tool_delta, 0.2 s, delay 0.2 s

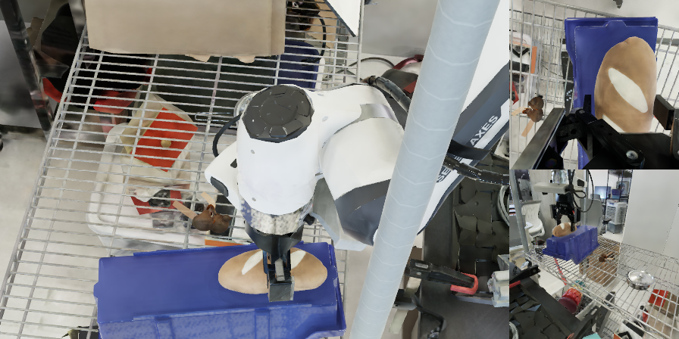R 28 970 477, 1 100 0, 8 -1 -100, 71. Camera 1130, 0 84 55, 100 0 0

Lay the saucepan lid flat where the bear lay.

R503498495500500500513
